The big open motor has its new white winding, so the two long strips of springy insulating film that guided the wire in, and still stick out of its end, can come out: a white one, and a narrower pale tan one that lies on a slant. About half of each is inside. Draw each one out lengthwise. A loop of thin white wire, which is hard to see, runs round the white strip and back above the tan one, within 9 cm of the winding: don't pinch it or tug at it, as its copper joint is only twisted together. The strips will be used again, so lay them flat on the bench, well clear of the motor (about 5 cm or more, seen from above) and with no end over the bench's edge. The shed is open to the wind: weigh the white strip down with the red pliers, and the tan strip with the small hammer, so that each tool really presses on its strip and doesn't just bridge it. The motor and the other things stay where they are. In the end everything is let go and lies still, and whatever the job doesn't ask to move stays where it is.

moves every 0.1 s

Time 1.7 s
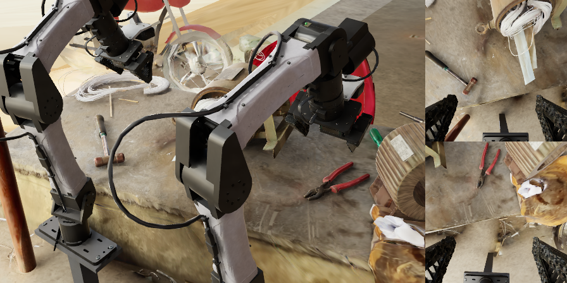C532 R554611436527589537581499442094 L454616514533587535578495438094

L508511498498498501495
L517523497496496502495
L530541494493493504488
L537550495492488505490
L541556497491484505486
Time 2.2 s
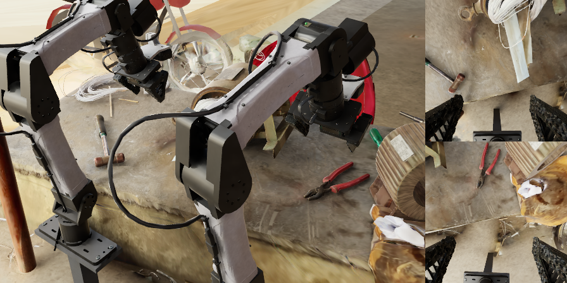C532 R554611436527589537581499442094 L464630509527593526579494439078

L542558501491481505491
L539554503493481505489
L536549502494482504493
L529539502496484503491
L523533502497486502495
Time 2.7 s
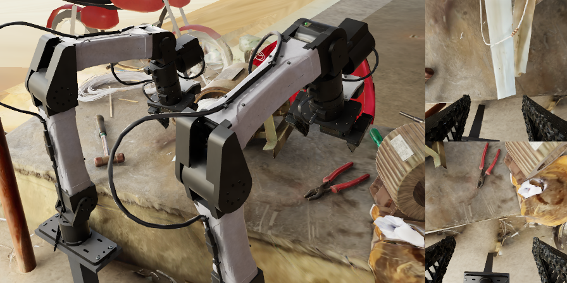C532 R554611436527589537581499442094 L479652506516597518587494452062

L517525502498488502495
L512521500498491502500
L507515500498493503500
L503511499499495503500
L500508500499496503500
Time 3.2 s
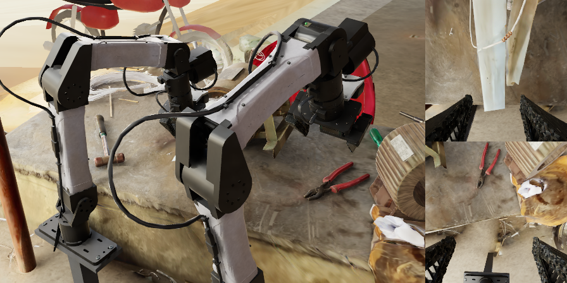C532 R554611436527589537581499442094 L484657506514598516591494458059

L499505500500497502500
L498504500500498502500
L497504499500498503500
L497504499500498503500
L497504499499498503500
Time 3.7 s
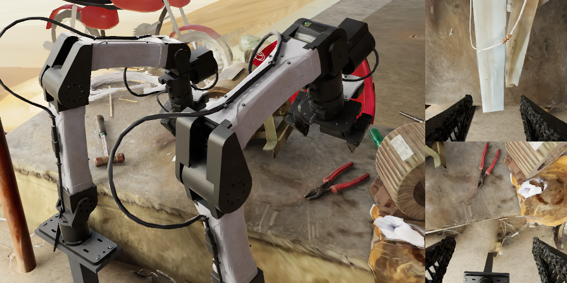C532 R554611436527589537581499442094 L484658507514597517591494460059

L497504499499499503500
L497504499
L497502498
L498500498
L498500498
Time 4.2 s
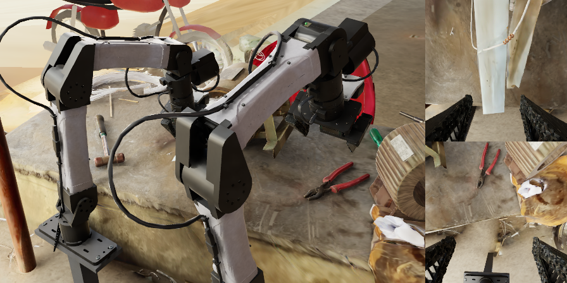C532 R554611436527589537581499442094 L484659507512598517592495461058

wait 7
L498511502496499501495
L498522506493499503495
L499527505493499502500
L500527504494500501500
L502517503497501498500
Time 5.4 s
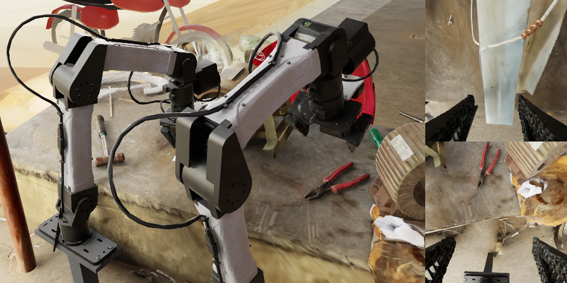C532 R554611436527589537581499442094 L481666507505599511593499463054

L507509504499501496500
L508505505500501495500
L507504505500501496500
L506504504500501496500
L506503504500501496500
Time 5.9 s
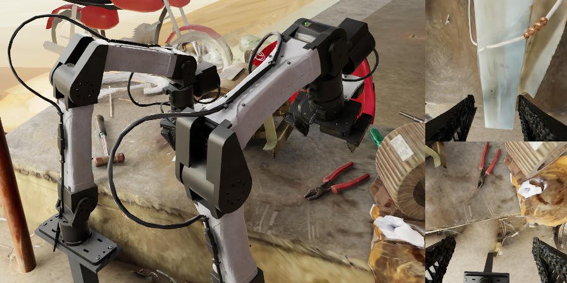C532 R554611436527589537581499442094 L482668507506599511593499463054

L506503503499501497500
L505502503500501497500
L504501502
L503500502
hold
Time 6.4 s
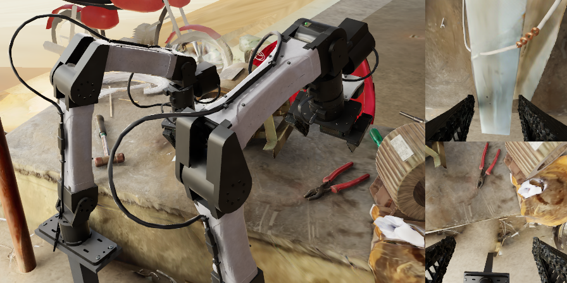C532 R554611436527589537581499442094 L483668508509599511592496462054

hold
hold
hold
L499500500500500500495
L499500500500500500495
L499500499499500500492
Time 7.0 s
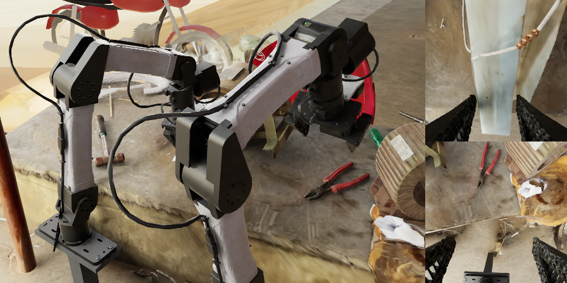C532 R554611436527589537581499442094 L483668508509599511592496462048

L500500499500500500492
L500500499500500500492
L500500499500500501492
L500500500500500500492
L500500500500500500492
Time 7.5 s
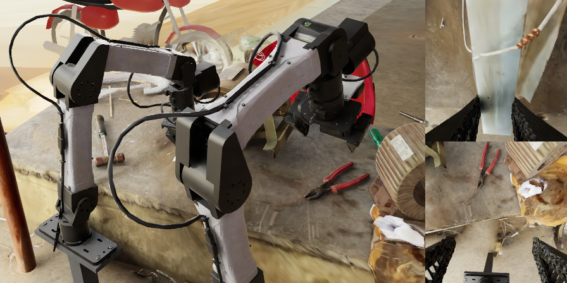C532 R554611436527589537581499442094 L483668508509599511592496462036

L500500500500500500492
L500500500500500500495
L500500500500500500495
L494502489498500501506
L488505479496500502500
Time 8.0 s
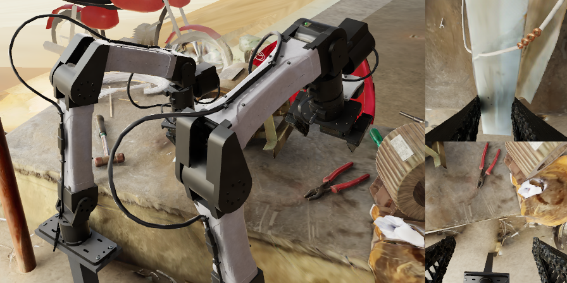C532 R554611436527589537581499442094 L483669508510599511592495462036

L479506462494500502500
L466503445491500504500
L456499426489500505500
L453497418489499505500
L454493423493497503500
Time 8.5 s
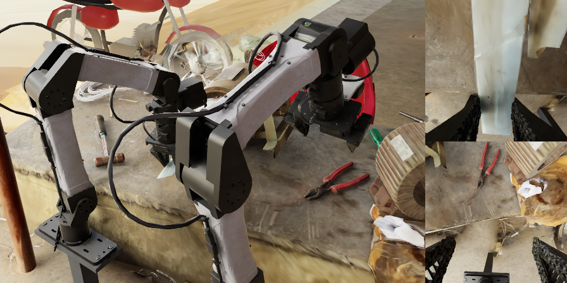C532 R554611436527589537581499442094 L474672491510599509591494459035

L453493423493496503500
L452496426493496504500
L450500427493496506500
L456516440492495507500
L464529456492494507500
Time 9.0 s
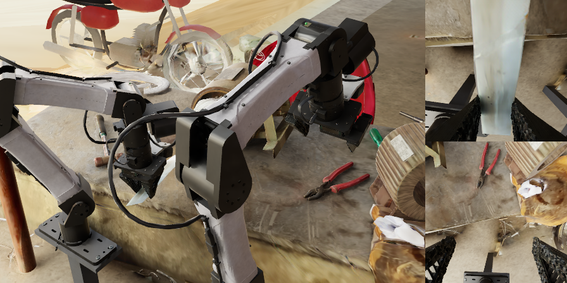C532 R554611436527589537581499442094 L459673465509600504590494456035

L476540472492495506500
L487542479494498504500
L512527487497511498500
L531514493498523496500
L545503498499532494500
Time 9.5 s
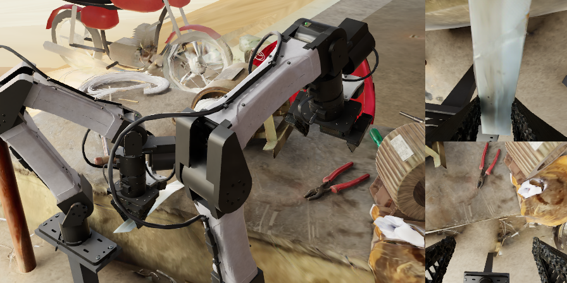C532 R554611436527589537581499442094 L453687457498600496587500451035

L551497499500538493500
L557492501501542491500
L556492501501544492500
L557492507501545494500
L560492512501545495500
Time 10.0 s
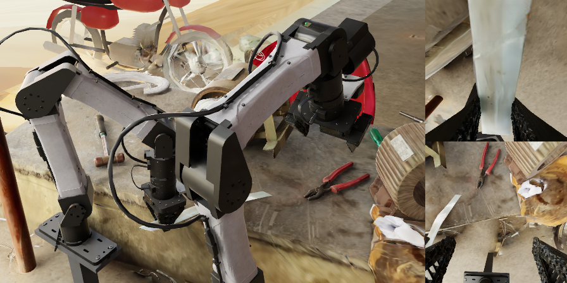C532 R554611436527589537581499442094 L474688457498600494549496413035

L567492520500545495500
L570492527500546495500
L569491536500545496500
L565491543501544497500
L559490548501543498500
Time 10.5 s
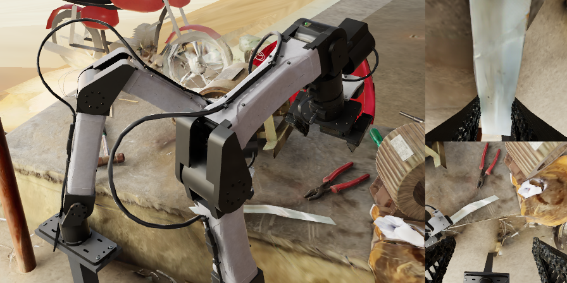C532 R554611436527589537581499442094 L503687468502600494500494400035

L551490551501542501500
L541492547500538503500
L533494541500535504500
L519502528499528506500
L509508518499521506500
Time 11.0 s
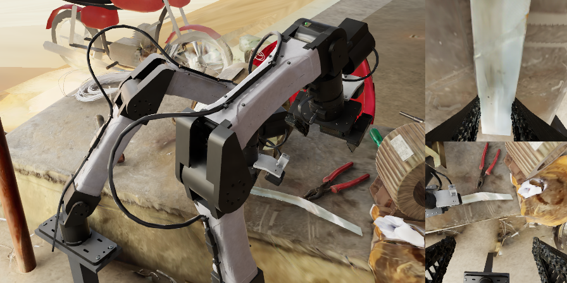C532 R554611436527589537581499442094 L523687485503600495461497408035

L500511509499515506500
L498510506499510505500
L498505505499507504500
L500502505499504503500
L498499504500502502500
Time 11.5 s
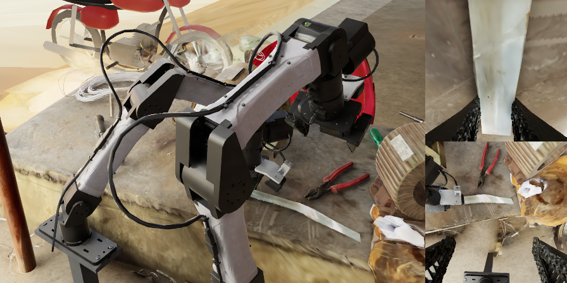C532 R554611436527589537581499442094 L524691487499600495451495413035

L497499502
L496499501
L496499501
L496499501
L496499501
L496499501
L497499501
L498499502
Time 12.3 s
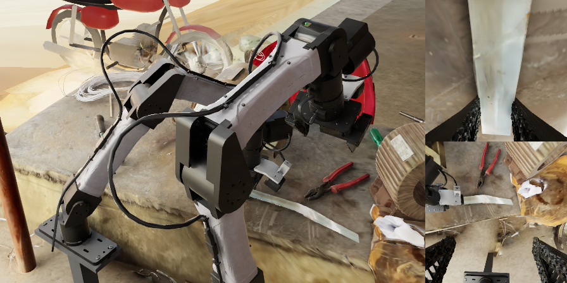C532 R554611436527589537581499442094 L523691487498600494451494413035

hold
hold
hold
hold
hold
hold
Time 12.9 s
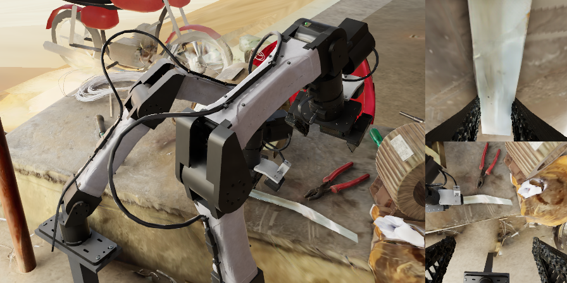C532 R554611436527589537581499442094 L523691488497600494451494413035

L501500500500500500519
L500500500500500500519
L500500500500500500511
hold
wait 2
L499487499
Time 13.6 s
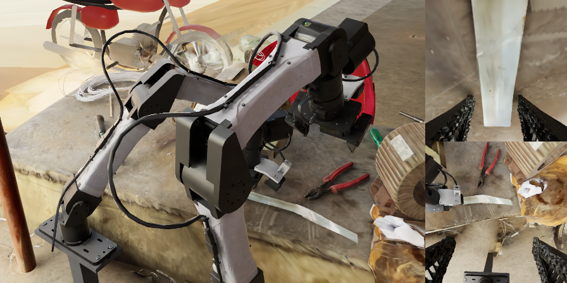C532 R554611436527589537581499442094 L523691488497600494451494413053

L497474498500498500500
L493463498502491499500
L489456497505485498500
L483458497510475497500
L481460496515469495500
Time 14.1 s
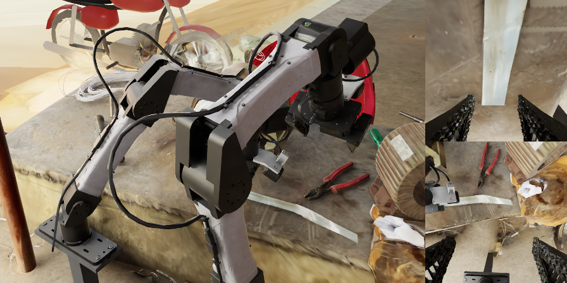C532 R554611436527589537581499442094 L520683489496600498463497407053

L476469496518464495500
L479477495519462494500
L483481498521461492495
L486480502522460490495
L487478503523459489494
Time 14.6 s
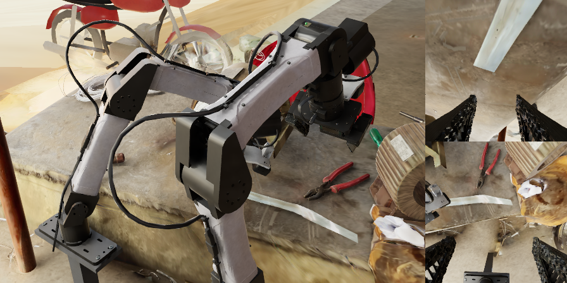C532 R554611436527589537581499442094 L509678487491598516503517401048

L486477503523459488500
L484478502524459489500
L480478502523459490500
L476478502523459492500
L472478502523459493500
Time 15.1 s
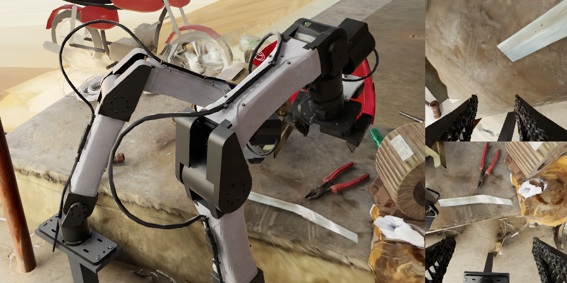C532 R554611436527589537581499442094 L504675489486593533543536417046

L473477510521462496495
L477476519520465498495
L484475528517470500500
L488479534515474503500
L486485531511480506500
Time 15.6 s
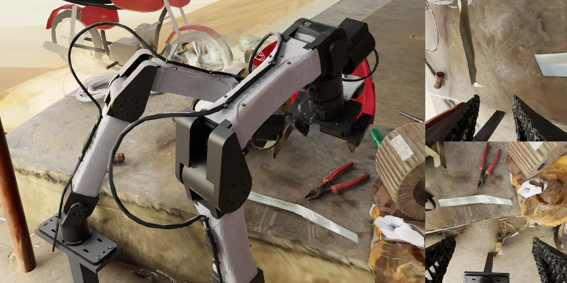C532 R554611436527589537581499442094 L499667497473586542572548450041

L486487524509485507500
L488489514507490506500
L490490509506493504500
L491492506505495503500
L492493504505497503500
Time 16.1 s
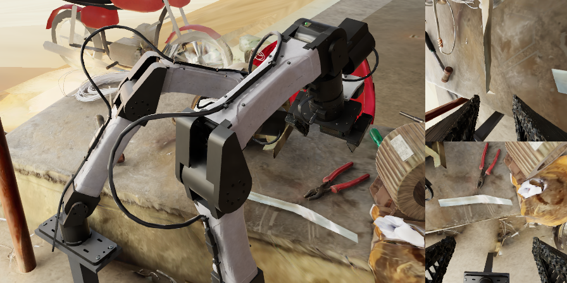C532 R554611436527589537581499442094 L497666502465584542575552459041

L494494504505497502500
L495495504504498502500
L495495503504498502500
L495495503504498502500
L496496503503499502500
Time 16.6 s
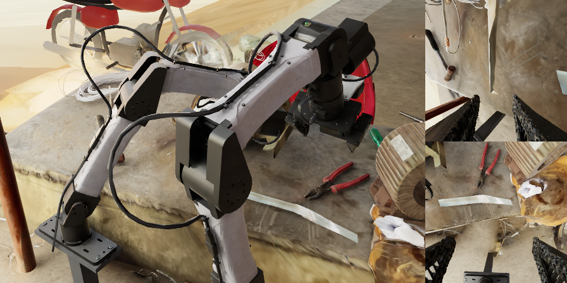C532 R554611436527589537581499442094 L496665502464582543575554461041

L498497502
L499499501
hold
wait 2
L496509504
L491516509
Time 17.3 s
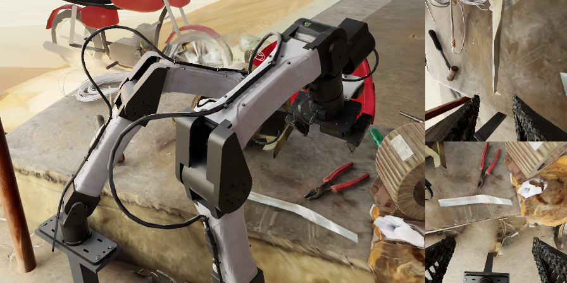C532 R554611436527589537581499442094 L495664503462581545574555462041

L488523513
L490525515
L497518514501502495500
L501513511502503494500
L504507508502503493500
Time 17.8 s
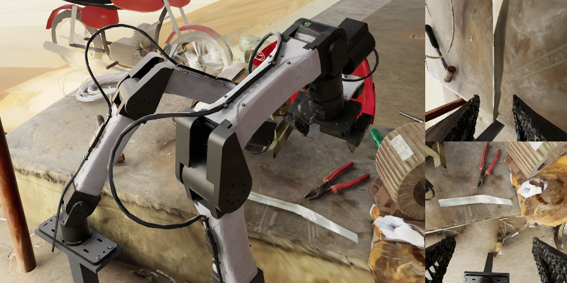C532 R554611436527589537581499442094 L489674507457580543572559464041

L505502506502503494500
L505498505502503494500
L505496504502502494500
L504495503501502495500
L504494503501502495500
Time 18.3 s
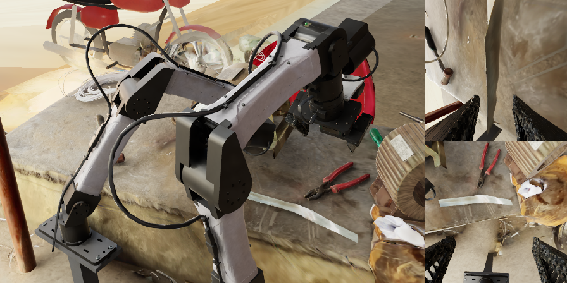C532 R554611436527589537581499442094 L489675508458580544573558464041

L503494503501502495500
L503494502501502495500
L503494501501501496500
L503496501
hold
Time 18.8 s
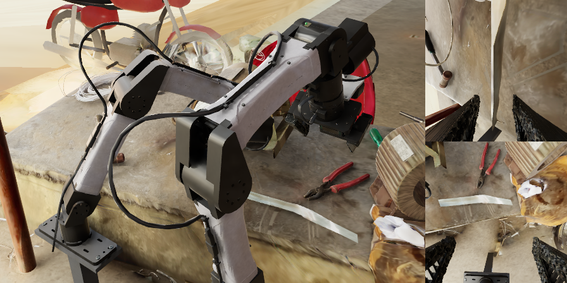C532 R554611436527589537581499442094 L490674509463581545575555463041

hold
hold
hold
L499501499499500501460
L499501499499500501460
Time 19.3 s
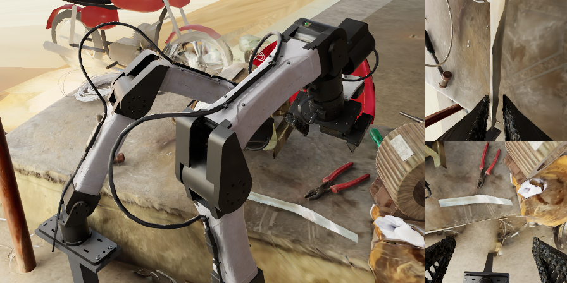C532 R554611436527589537581499442094 L490674509463581545575555463019

L499501499500500500481
L499501499500500500489
L499501499500500500489
L500501499499500500489
L492501486493499503490
L485501473487498507490
L475501455480497510490
L464500439474496514490
L459500431474497514490
L454501422473498515490
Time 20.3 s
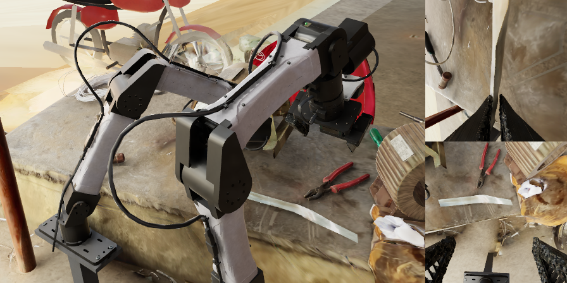C532 R554611436527589537581499442094 L489674506464582544575554461011

L448501411474498516490
L450499418482498513490
L462495437501496500490
L465494442514495492490
L465495437516495490490
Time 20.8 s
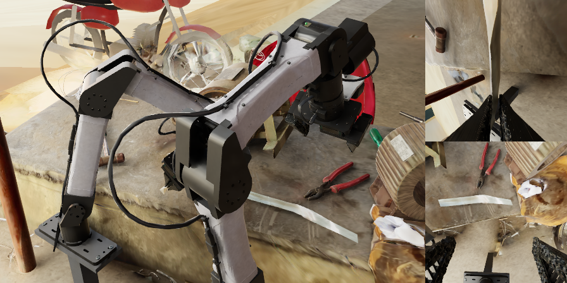C532 R554611436527589537581499442094 L470674476458582538567557452011

L468498435515494489490
L477498459509500490490
L482497481504508492490
L490493508501518493490
L499491523499529493490
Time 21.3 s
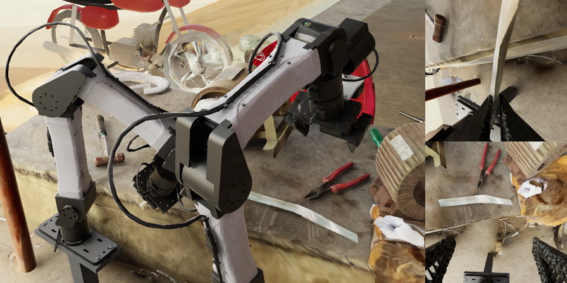C532 R554611436527589537581499442094 L462672465475584549568551448011

L505491534499537495490
L508491540499541496490
L509493545500542498490
L511493546500544499490
L512494547500544500490
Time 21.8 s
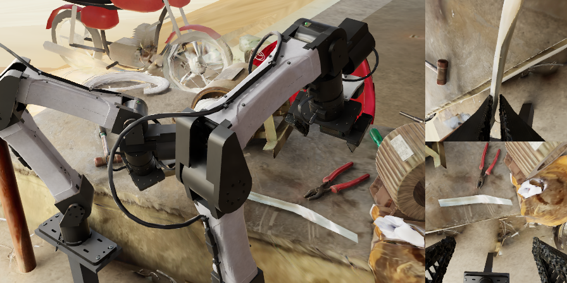C532 R554611436527589537581499442094 L460669481502587549546543423011

L514494547499546500490
L513498544500547500490
L513500543502549499490
L510502541507550498490
L509501540511550496490
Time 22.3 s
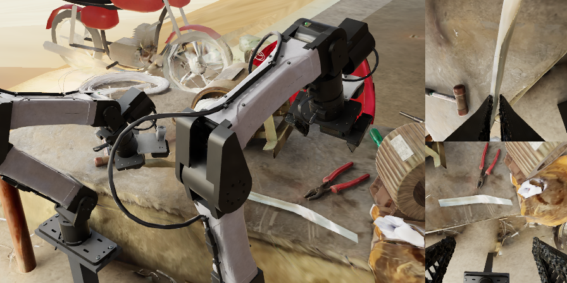C532 R554611436527589537581499442094 L452673498515589542514541410011

L509500538515548494490
L508497536518545493490
L511494533519540493490
L512494530519536493490
L514492525517530493490
